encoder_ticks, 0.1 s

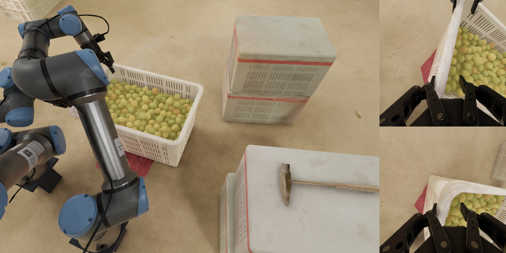R joints -46 -137 -53 -102 75 30, 542 256 282, 2 -44 -90, 48 -78 39, 57. L joints -57 -39 -158 -56 63 6, 325 195 282, 51 -12 -85, 49 -78 40, 57. Camera 42 -585 1073, 48 32 -82, 56 -83 0
1524,494,1447,883,2907,2392,57,1405,1606,247,1412,2770,2112,57

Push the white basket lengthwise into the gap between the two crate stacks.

1518,497,1446,877,2901,2391,56,1401,1609,252,1407,2765,2109,56
